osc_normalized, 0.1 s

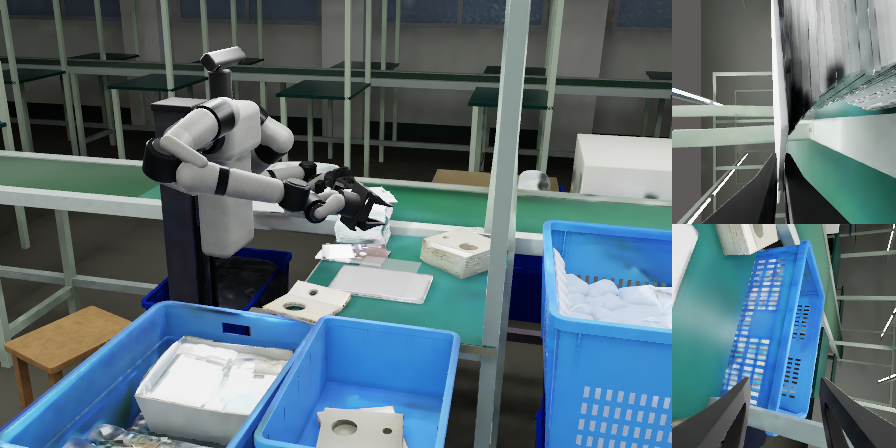R 485 -131 263, 61 70 -37, 31 22 92, 43. L 226 433 131, 91 -41 -7, -6 2 -100, 4. Camera 934 -1643 812, -33 88 -34, 94 35 0

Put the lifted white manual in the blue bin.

[0.003, 0.011, 0.006, 0.014, 0.001, 0.013, 0.02, 0.001, -0.003, 0.016, 0.007, 0.004, -0.007, 1.00]
